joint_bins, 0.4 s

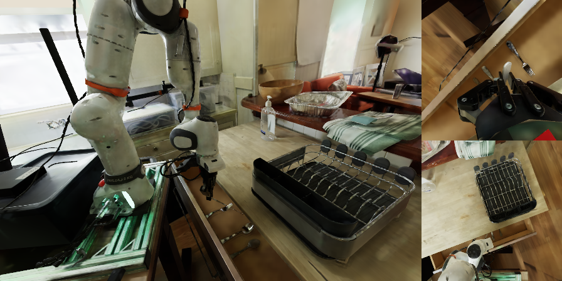R joints 13 26 2 -164 35 185 7, 282 21 -35, -9 -5 -99, 44 89 -8, 18. Camera 282 -537 497, 6 90 -44, 99 -11 -11

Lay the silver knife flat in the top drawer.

100 154 136 131 86 161 91 1
